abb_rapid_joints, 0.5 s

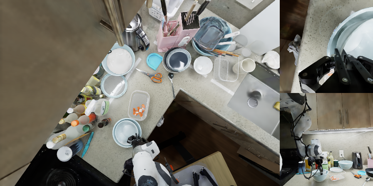R joints 10 8 2 -142 -7 166 62, 528 113 93, 25 2 -97, 65 74 18, 5. Camera 718 3 861, 5 -3 -100, -44 -90 0
MoveAbsJ [9.7,8.0,2.3,-142.4,-7.1,165.9,61.9], vmax, fine, tool0;
g_MoveTo 5.1;

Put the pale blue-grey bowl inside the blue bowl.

MoveAbsJ [10.3,9.7,1.3,-142.7,-9.3,168.0,63.3], vmax, fine, tool0;
g_MoveTo 0.0;
